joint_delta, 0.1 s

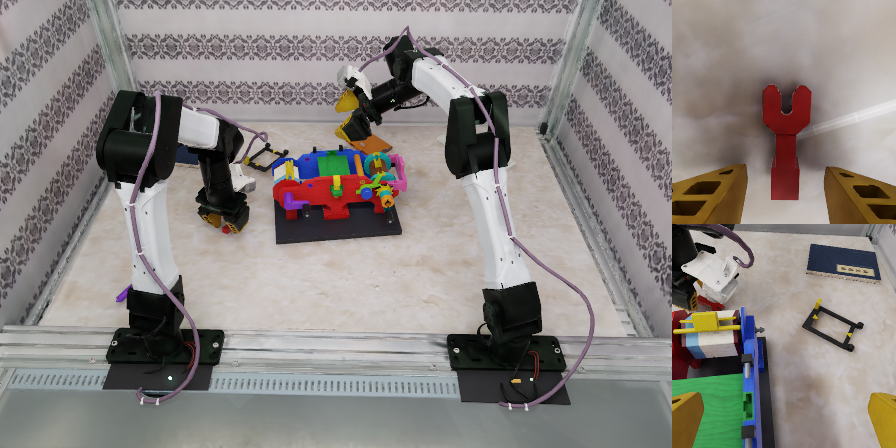R joints 19 136 132 -57 -54 -58, 470 -2 186, 1 85 -52, 100 1 3, 88. L joints -11 103 63 -49 1 12, 303 245 17, 1 -1 -100, -37 -93 0, 38. Camera -534 -14 820, 73 2 -69, 2 -100 0

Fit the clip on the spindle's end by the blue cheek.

R500500500500500500499 L500500500500500500462
